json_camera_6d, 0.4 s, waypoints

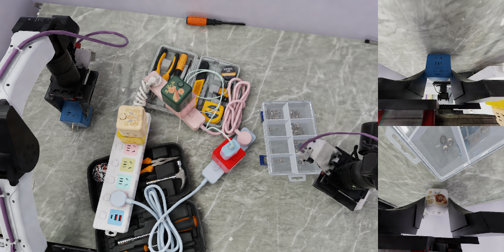R 380 154 725, -1 26 97, 57 -79 22, 58. L -305 -45 792, -3 46 89, 99 12 -3, 60. Camera 787, 0 -30 -95
{"right": {"position": [0.380, 0.154, 0.725], "rotation": [-0.821, -0.554, 0.136, 0.571, -0.791, 0.219], "gripper": 0.058}, "left": {"position": [-0.305, -0.045, 0.792], "rotation": [0.120, -0.879, 0.462, 0.992, 0.119, -0.031], "gripper": 0.060}}

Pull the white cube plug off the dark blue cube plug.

{"right": {"position": [0.380, 0.172, 0.728], "rotation": [-0.829, -0.534, 0.164, 0.558, -0.780, 0.283], "gripper": 0.044}, "left": {"position": [-0.310, -0.040, 0.790], "rotation": [0.116, -0.867, 0.485, 0.992, 0.125, -0.013], "gripper": 0.044}}
